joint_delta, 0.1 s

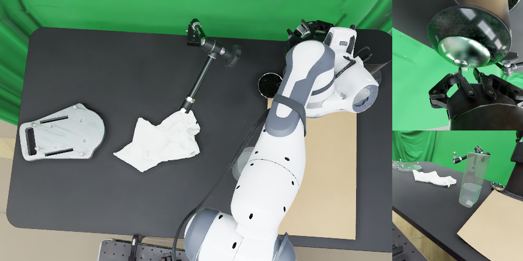R joints -4 36 -17 -82 71 137 -108, 827 -159 311, 69 34 -63, -61 76 -25, 35. Camera 331 45 1426, 16 3 -99, 13 -99 -1

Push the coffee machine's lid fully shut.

R534461482488453503574501
